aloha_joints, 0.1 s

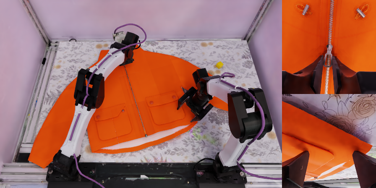R joints 12 100 57 -41 -9 56, 271 -191 28, 5 17 -98, -69 -71 -16, 79. L joints -24 149 132 -43 -28 -37, 567 120 41, 60 24 -76, 35 -93 -1, 15. Camera -173 0 971, 50 2 -86, 1 -100 -2
[-0.423, 2.606, 2.303, -0.743, -0.484, -0.640, 0.17, 0.210, 1.752, 0.989, -0.724, -0.162, 0.980, 0.92]

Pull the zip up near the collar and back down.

[-0.424, 2.606, 2.303, -0.745, -0.483, -0.638, 0.00, 0.207, 1.715, 1.041, -0.812, -0.161, 0.977, 0.93]
